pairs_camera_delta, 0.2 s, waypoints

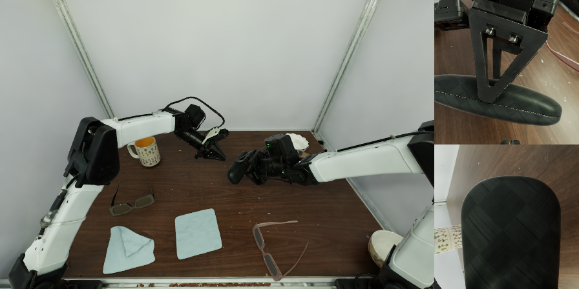R 99 86 650, -60 10 79, 51 81 28, 61. L 20 50 632, 81 57 12, -31 59 -74, 0. Camera 580, 0 -77 -63

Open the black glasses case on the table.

R: position x=+0 y=+1 z=+0 rotation rx=-0.3 ry=-0.2 rz=-0.4 grip=-7 | L: position x=+28 y=+13 z=+8 rotation rx=-0.2 ry=-0.5 rz=-0.4
